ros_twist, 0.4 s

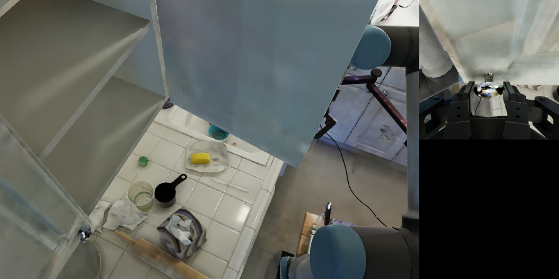R 267 -185 520, 16 62 -77, 97 -25 -1, 32. Camera 327 313 1263, 15 -50 -85, -96 -29 0

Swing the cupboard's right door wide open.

twist: {linear: {x: -0.007, y: -0.056, z: 0.000}, angular: {x: 0.01, y: 0.01, z: 0.17}}
gripper: {position: 0.000}
